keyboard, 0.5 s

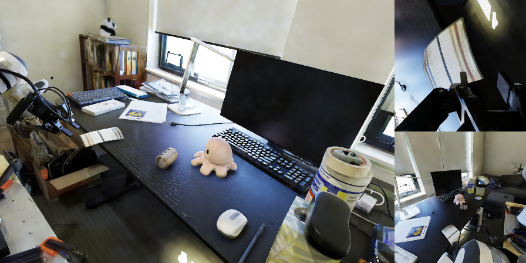R -440 436 791, 77 63 6, -63 78 -4, 43. Camera 459, 6 42 90, 99 -15 0

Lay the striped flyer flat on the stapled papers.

> f4 s1 x1
